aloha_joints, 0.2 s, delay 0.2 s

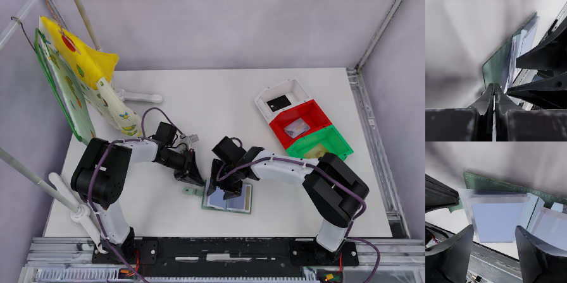R joints 50 103 60 -27 -13 59, 184 20 28, 4 42 -91, -10 -90 -42, 54. L joints -19 106 50 -20 53 -17, 226 75 27, -13 -80 -58, -9 -58 81, 0. Camera -134 2 972, 48 3 -88, 1 -100 -3
[-0.334, 1.858, 0.869, -0.340, 0.920, -0.299, 0.00, 0.869, 1.791, 1.053, -0.467, -0.227, 1.021, 0.63]

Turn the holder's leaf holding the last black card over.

[-0.396, 1.875, 0.862, -0.234, 0.903, -0.400, 0.00, 0.870, 1.790, 1.054, -0.462, -0.224, 1.036, 0.59]
